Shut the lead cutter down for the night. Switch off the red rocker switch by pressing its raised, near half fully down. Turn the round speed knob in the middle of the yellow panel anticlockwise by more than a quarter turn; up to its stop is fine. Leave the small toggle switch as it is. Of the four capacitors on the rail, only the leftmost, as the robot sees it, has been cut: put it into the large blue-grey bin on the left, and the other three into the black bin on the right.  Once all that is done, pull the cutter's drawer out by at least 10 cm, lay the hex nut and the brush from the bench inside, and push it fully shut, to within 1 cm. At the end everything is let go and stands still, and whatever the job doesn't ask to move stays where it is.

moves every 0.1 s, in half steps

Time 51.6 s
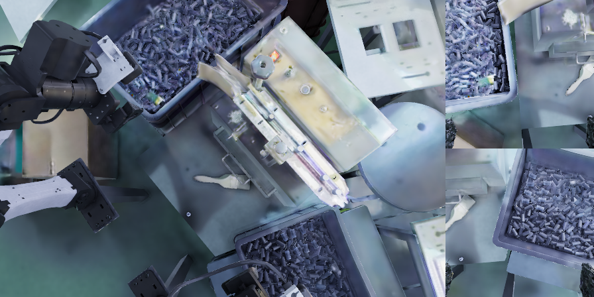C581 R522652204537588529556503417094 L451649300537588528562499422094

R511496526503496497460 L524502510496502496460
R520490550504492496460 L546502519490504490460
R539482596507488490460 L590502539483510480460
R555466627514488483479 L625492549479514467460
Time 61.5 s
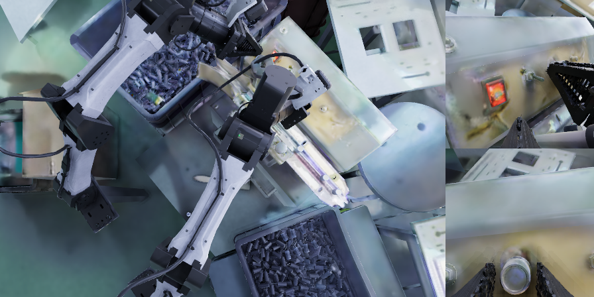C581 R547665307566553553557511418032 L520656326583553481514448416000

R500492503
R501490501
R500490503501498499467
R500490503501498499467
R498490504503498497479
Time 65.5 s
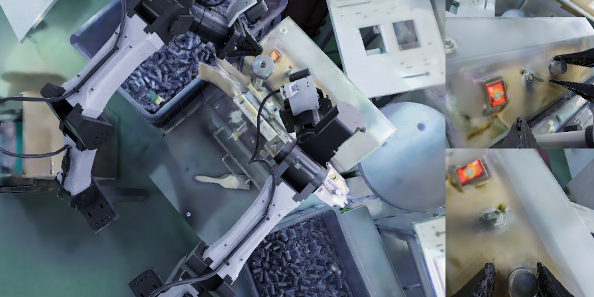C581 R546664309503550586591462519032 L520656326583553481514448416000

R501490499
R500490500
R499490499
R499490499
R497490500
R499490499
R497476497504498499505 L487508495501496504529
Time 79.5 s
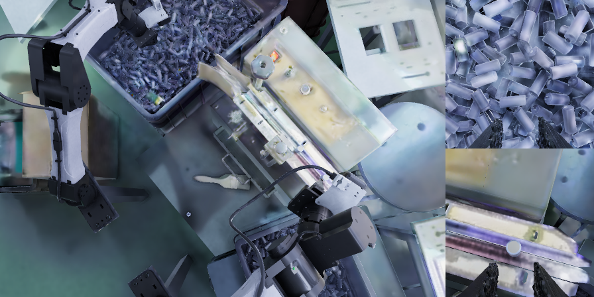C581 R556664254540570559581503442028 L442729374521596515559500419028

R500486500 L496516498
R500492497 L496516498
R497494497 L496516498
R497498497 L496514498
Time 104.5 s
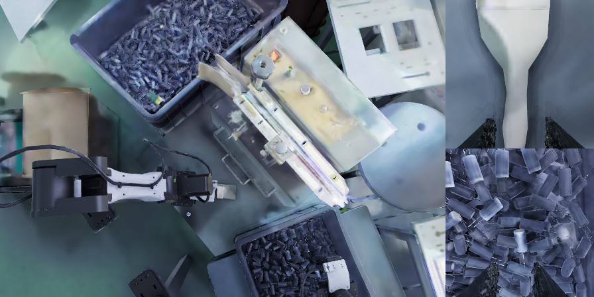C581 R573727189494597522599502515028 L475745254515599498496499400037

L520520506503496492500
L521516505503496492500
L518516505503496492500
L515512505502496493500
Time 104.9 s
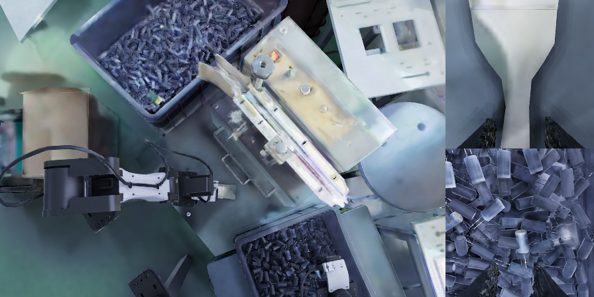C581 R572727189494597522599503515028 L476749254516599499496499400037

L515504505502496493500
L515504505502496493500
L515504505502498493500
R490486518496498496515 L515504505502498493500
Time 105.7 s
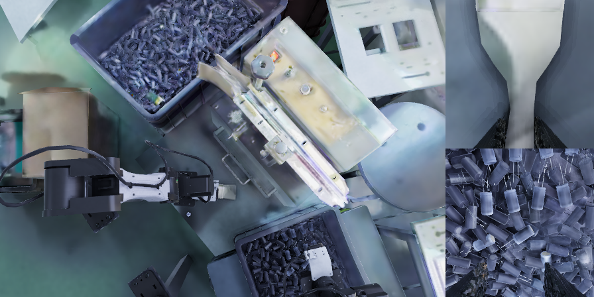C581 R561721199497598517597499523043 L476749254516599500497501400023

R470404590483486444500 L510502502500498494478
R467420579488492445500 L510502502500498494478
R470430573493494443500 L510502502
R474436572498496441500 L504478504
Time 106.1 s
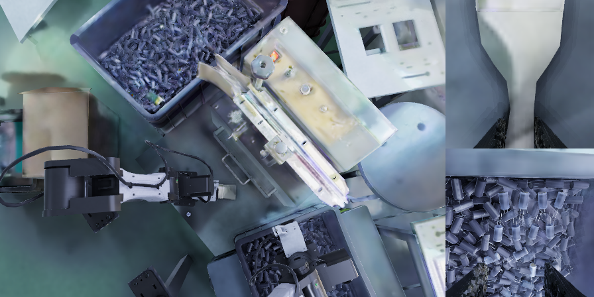C581 R549710213516598513591480535043 L476749254516599500497501400023

R479440573504496441500 L498452507499500496490
R480448575510496441500 L470412521499506496490
R480454577514498439500 L448374536500512494490
R476464576518498441500 L433356572503516494490
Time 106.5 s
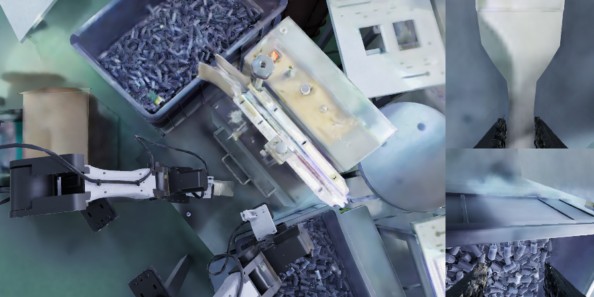C581 R539707223532593518583463542043 L474739257520598501496502400023

R477470577522498442500 L424362595504522499490
R477478577528498443500 L424382603507526504490
R474484580532500444500 L436392598506530506490
R464496581537498446500 L463406574504530502490
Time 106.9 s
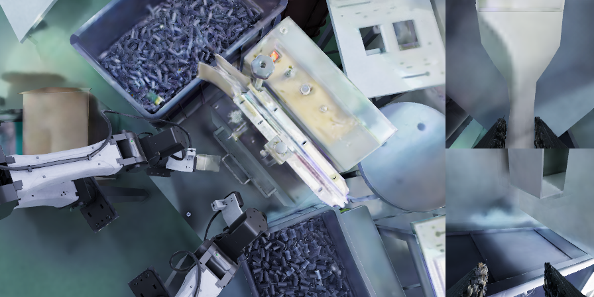C581 R524713234547584528568446548043 L463719278521598507493508401023

R459500584542498449500 L478418555503528497490
R464494578542500454500 L487444521500524497490
R474486577543502458500 L496460501496518496490
R489482572542504466500 L504466496496512493490
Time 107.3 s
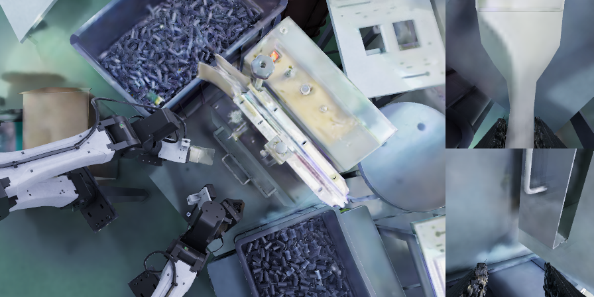C581 R513719241554574540556433549043 L459715283518598506485509402023

R489488561536506471500 L510466499497508491490
R492486552533508477500 L514466503499506487490
R493482551532508478500 L517464503499504487490
R495482547530508482500 L515470505500502489490
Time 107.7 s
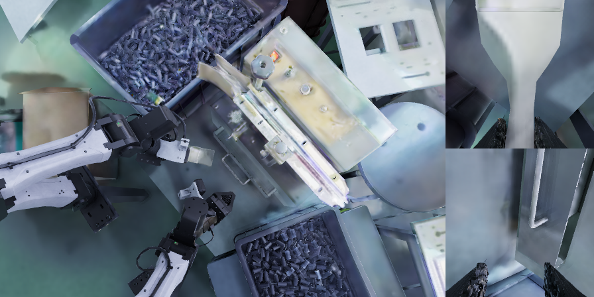C581 R506724248557567548548425546043 L460712283520598505482509402023

R493486542529508484500 L511480500499502493490
R499490545527508485500 L501494499
R503496547526508486500
R520498547524510488500
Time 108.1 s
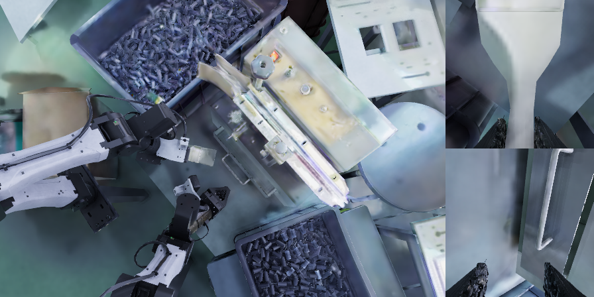C581 R503728251557564551546423545043 L461711283522597504481508402023

R533494552524510488500
R536478549524510488500
R532464547524510488500
R528458537523508489500
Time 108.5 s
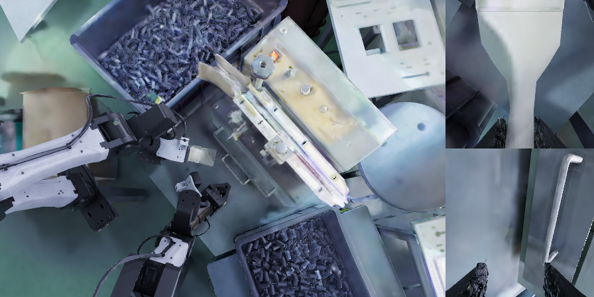C581 R504731254558562553545422543043 L461711283522597504481508402023

R523464530520510489500
R522468526519510490500
R522468526517510492500
R521474522514508492500
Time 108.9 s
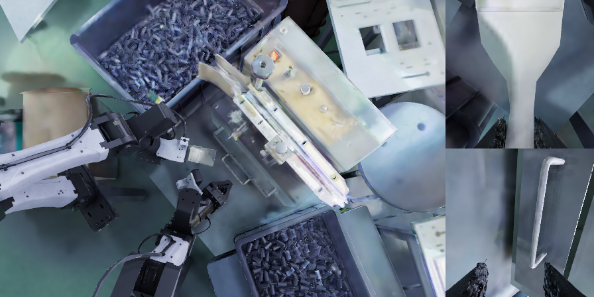C581 R506728257560558555543419539043 L461711283523597504481508402023

R515482513511506495500
R510492504506506497500
R506496500
hold
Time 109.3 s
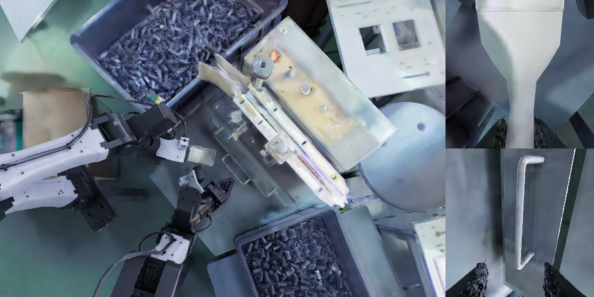C581 R507727258563555555543417535043 L461711283523597504481508402023

hold
hold
hold
R511510506
R524518513
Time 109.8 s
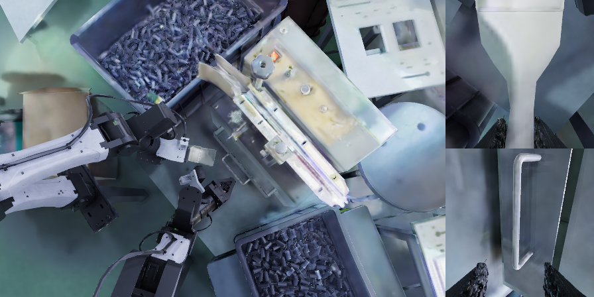C581 R508726258563555555543416534043 L461711283523597504481508402023

R532524519
R529524525
R519518529500490500500
R512516527501488499500
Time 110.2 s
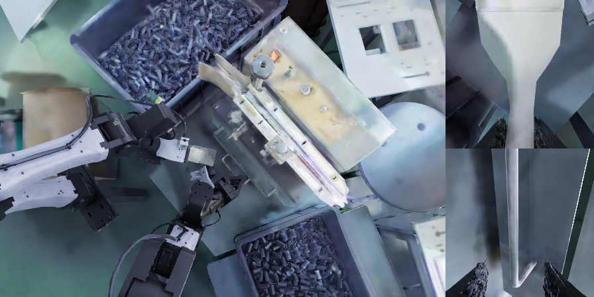C581 R514730260565555552545417532043 L461711283523597504481508402023

R501510521500488500500
R495506515500488500500
R491502514500490500500
R491502511500490500500
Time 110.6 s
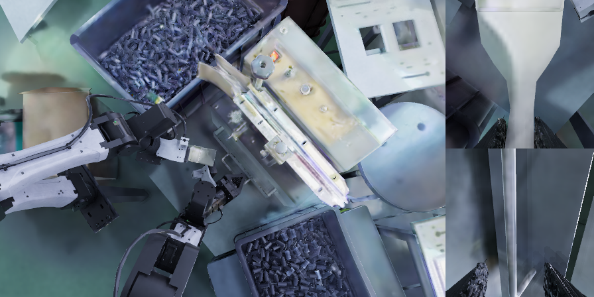C581 R516731261565555553544416532043 L461711283523597504481508402023

R491504508497490500460
R491504508497490500460
R493504507497492500479
R494500506500494500494
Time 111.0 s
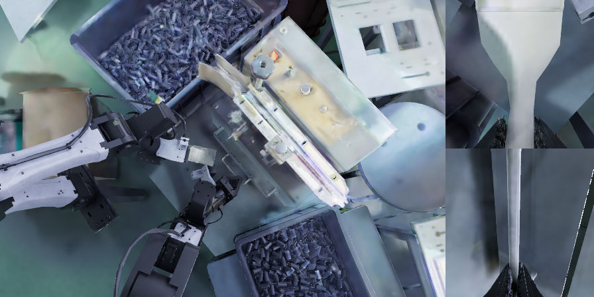C581 R515732262564555554544417534006 L461710283523597504481508402023

R496500504500496500495
R496500504500496500495
R496500504
R496500504
R476500490
R457500472
R436502451
R419500433
R411500425 L523502495504514502490
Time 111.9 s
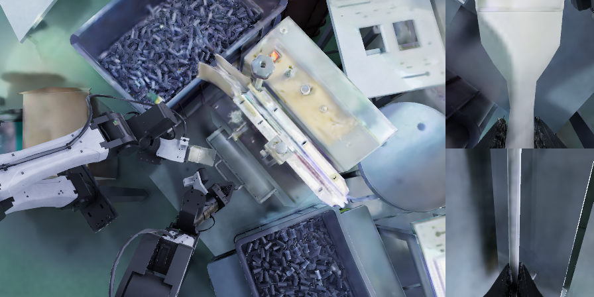C581 R510732257564553555542415533006 L461710283523597504481508402023

R410500423 L543502490508530500490
R419500433 L571502485514550500490
R430498442 L597500485518564499490
R454498461 L615494493521572493490
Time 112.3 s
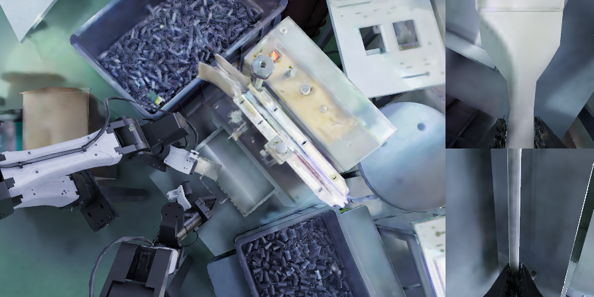C581 R497732247564554555543416533006 L468712278520598501460510409023

R471498475 L620494495524574491490
R482496487 L619494494524576491490
R485498487 L619496491526578492490
R483498488 L605496494523568492490
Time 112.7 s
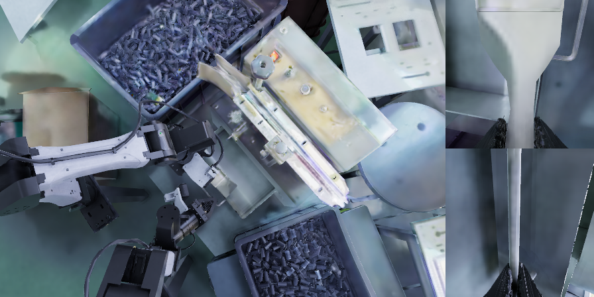C581 R496732245564554555543416533006 L484712276523597501431517430023

R487498490 L592498495520558492490
R493496496 L561500500514540495490
R497496500 L542500501510524496490
L528502503509514497490
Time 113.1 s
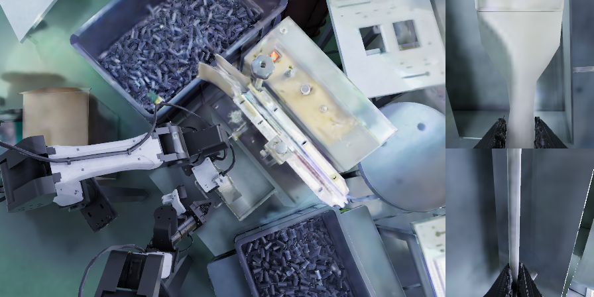C581 R494732244564555554544417534006 L490712275525597501420521444023

L527500505507510496490
L528500503506508497490
L527502502506508497490
L524500502506506497490
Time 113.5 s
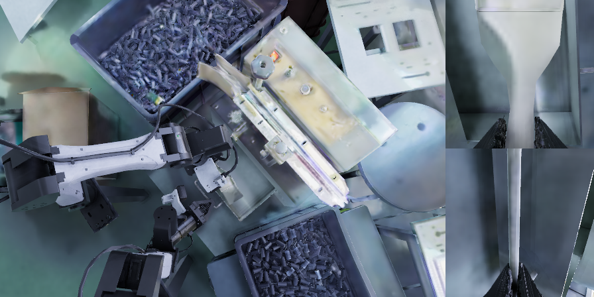C581 R494732244564555554544417534006 L492712275525597502418523447023

L513502502
L507500502
L506500503
hold
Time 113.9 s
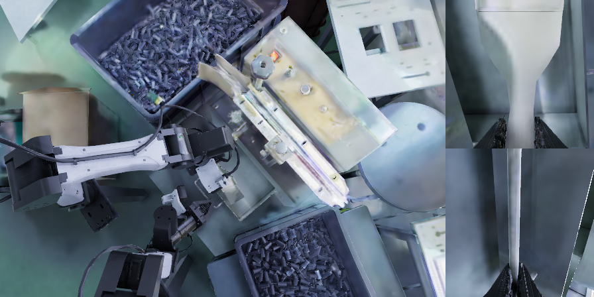C581 R494732244564555554544417534006 L493712275526597503418524448023

hold
hold
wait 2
R500498503501498499528 L500520500
R500498503501498499528 L503542503
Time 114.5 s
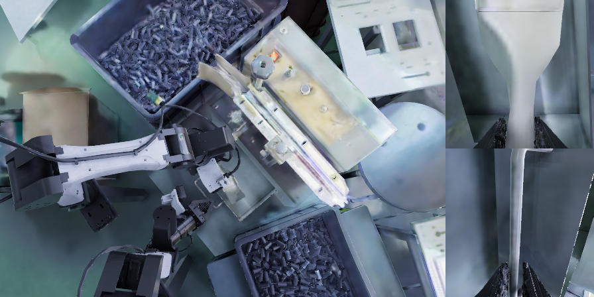C581 R493731245562555555542417536023 L494712276527596504418525448023

R503498500503502500520 L504566504
R514504489503508503500 L498586504
R506498480501510504500 L493594504
R493492473501508504500 L494592506
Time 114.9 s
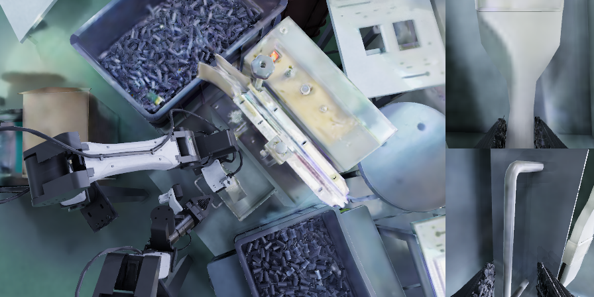C581 R492729247561553558540415535033 L496724276526597503417524449023

R485486464500508503500 L497576506
R483492453494510503500 L496564507
R504490449489510503466 L493550504
R528488443483510502466 L487546504
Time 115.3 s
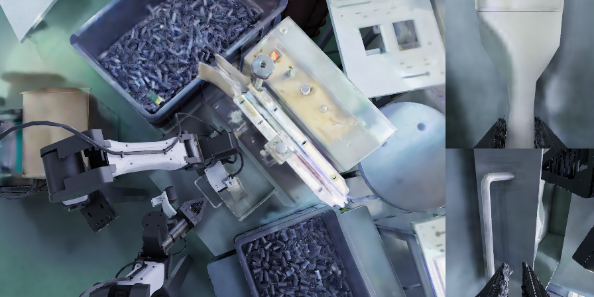C581 R489722245560550562540414531006 L498732276527596503418525449023

R551484437477508505487 L483534502
R564488433470504506500 L479526501
R567490431463498508500 L479520501
R562494429460492510500 L477518500
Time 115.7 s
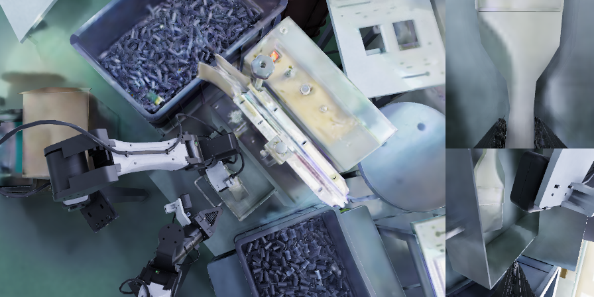C581 R502712238565550558542414529000 L499734277529596504418527449023

R557492432459486515500 L475518499497498506514
R551486437463484516500 L473518498497498506511
R541486433464482520500 L476516498497498506509
R533492427466482525500 L484510501
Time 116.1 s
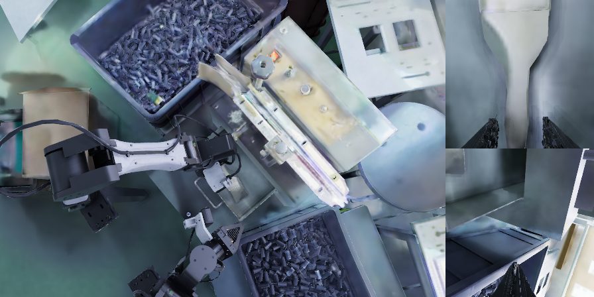C581 R516702228565556552542417537000 L496736276527596503418525449034

R530494407470484529500 L493478501
R529490395474488533500 L494452497
R521490389481490535500 L494416494
R511488396488490537500 L497380494
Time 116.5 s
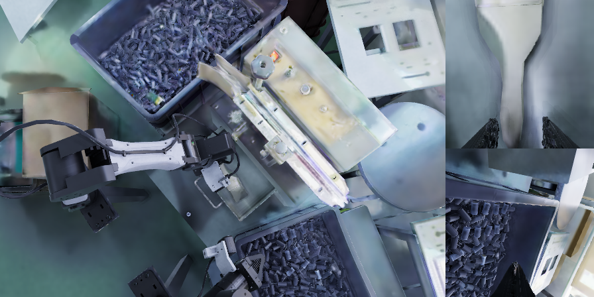C581 R527696211563564544548423542000 L495735276526597503418523448034

R493496423495488535500 L500368494500498497495
R483504447501488533500 L499376490500498497495
R471520481501486530500 L474420467494484503500
R469526497502488526500 L456454445490472504500
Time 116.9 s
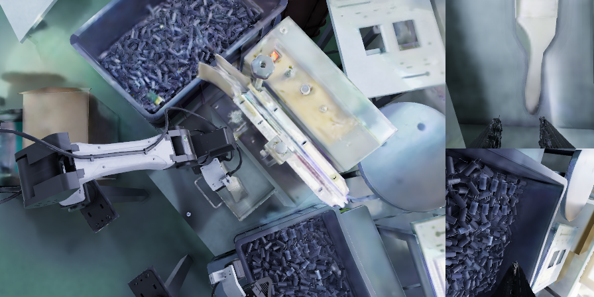C581 R529692199558569543553428545000 L496718276530595504420527447030

R473524504502492523500 L438478410482450501500
R480520502502496520500 L418494385477434500500
R483518500504498518500 L415512377473418495500
R486516500504500518500 L426520380471408489500
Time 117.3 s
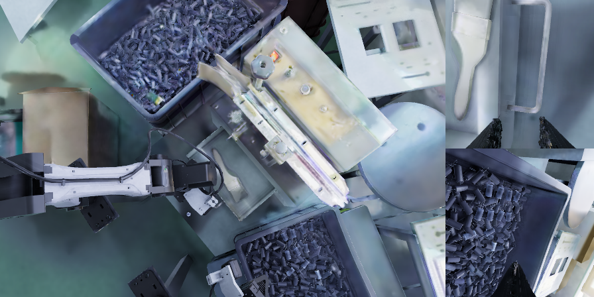C581 R528694200554571545554429546000 L480721256524597501434517426030

R487514498504500516500 L440530391468404487500
R489510500503500511500 L451534397465404484500
R492506500501502507500 L472528419466416482500
R496504501 L490520435471428481500
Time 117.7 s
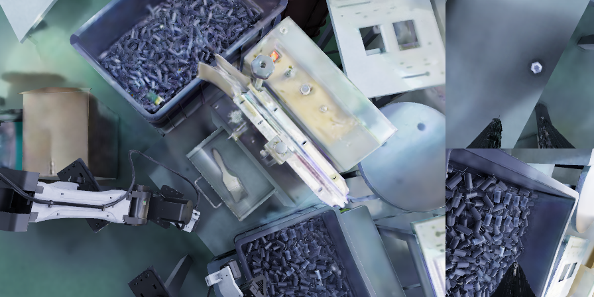C581 R526695199550573546557432546000 L466731240523597497466505406030

L519518462479446481500
L536522477486464483500
L537514489492478486500
L526506492495486489500
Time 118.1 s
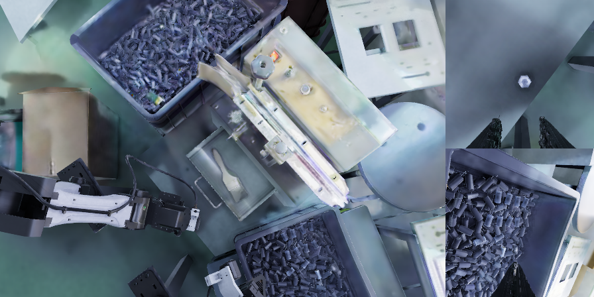C581 R526695199550573546558432545000 L467735237527596495481500402030

L520492495497490489500
L517490495499492490500
L513492496499494493500
L509492497500496494500
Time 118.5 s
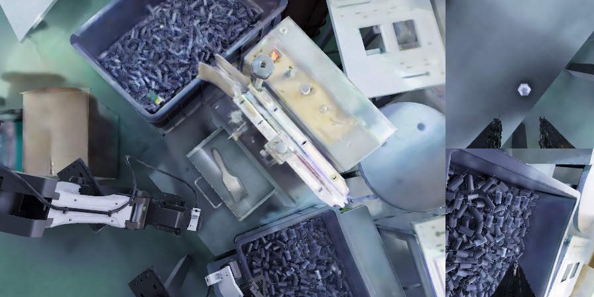C581 R526695199550573546559432545000 L469735236530595494484499401030

L506494497
L504494499
L503494500
L503494500
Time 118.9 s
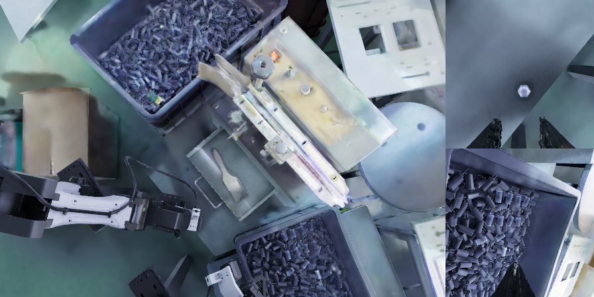C581 R526695199550574545559432545000 L469735236531595495485500401030

L503494500
L503494500
L503496500
hold
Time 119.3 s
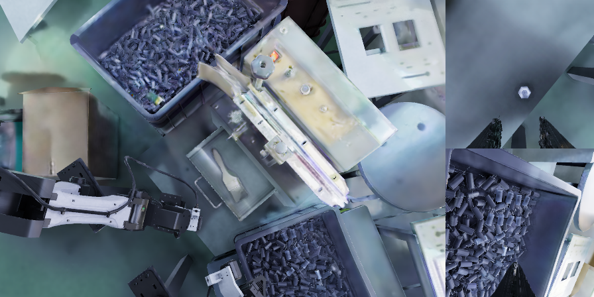C581 R526695199550574545559432545000 L469735236532595495485500401030

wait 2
L501506499500486500500
L502514496500472497500
L504522493500458497500
L502530496500446497500
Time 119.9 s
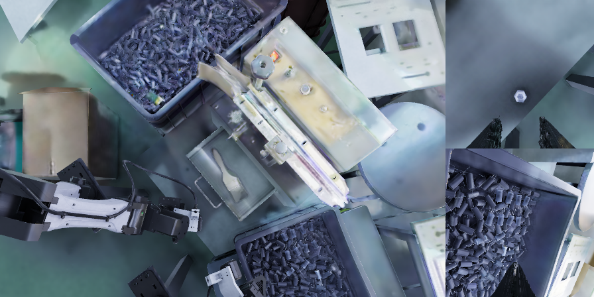C581 R526695199550574545559432545000 L470735234534594499496500400030

L503534500500438500500
L504534504500434497500
L507536507500442497500
L515536507502450496500
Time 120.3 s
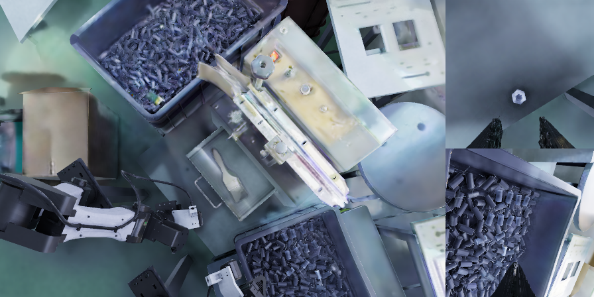C581 R526695199550574545559432545000 L469740234533594507519500402030

L520536509502466496500
L525534506502480496500
L528528503500488494500
L528524501500492494500
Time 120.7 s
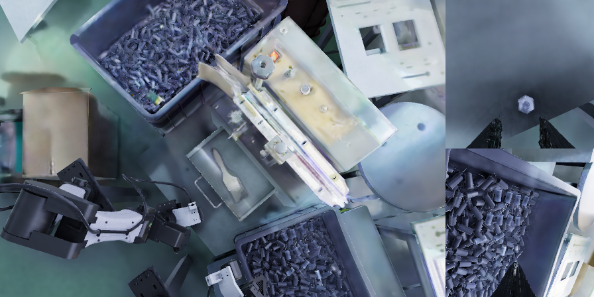C581 R527695199551573545558432545000 L469746234531594511531501405030

L527524502500494494500
L524524502502496496500
L521518502
L518510502
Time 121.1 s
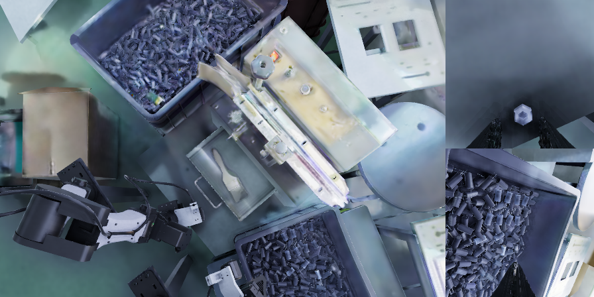C581 R527695199551573545558432545000 L470749234533594511531500405030

L517506503
L515508505
L513508505
L511508506
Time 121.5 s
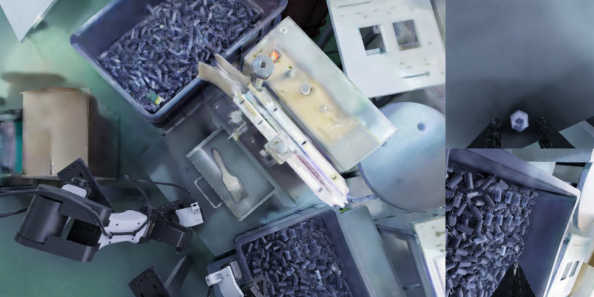C581 R527695199551573545558432545000 L471749234534594511531500405030

L508506506503496500471
L500506506501498501471
L497506503500498503490
L496506501500498503490
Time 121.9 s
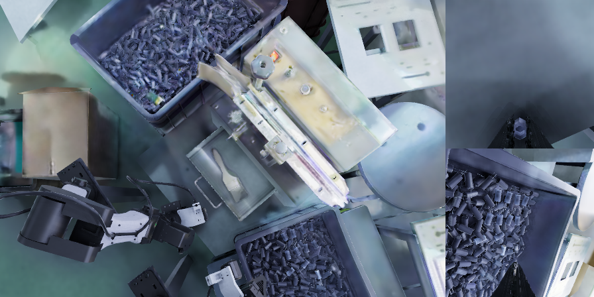C581 R527695199551573545558432545000 L473749234535593512532500405011

L496506501500498503490
L493506501
L500500500500500500490
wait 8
L500478500
L500456500
L500432500
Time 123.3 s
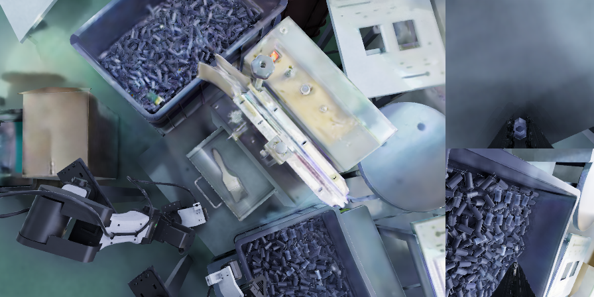C581 R527695199551573545558432545000 L473747234535593512533500406011

L503410500
L521406502506518500490
L532414505511534503490
L556410512520558506490
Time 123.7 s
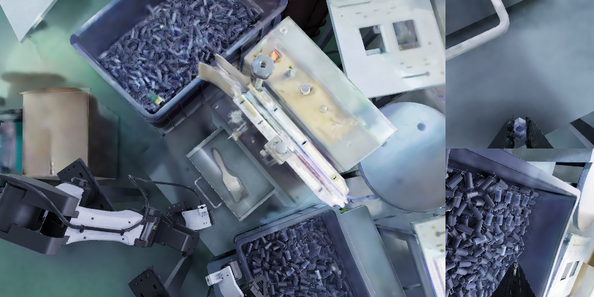C581 R527695199551573545558432545000 L480734234539591512527501404011

L573402516525578506490
L593398519530594505490
L600402520532602505490
L603432526535608508490
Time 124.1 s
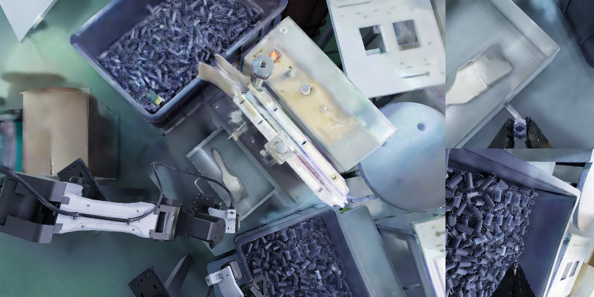C581 R527695199551573545558432545000 L501717240547588511492516402011

L603466532538610514490
L593498533536608515490
L589506529534604512490
L566504514525590509490
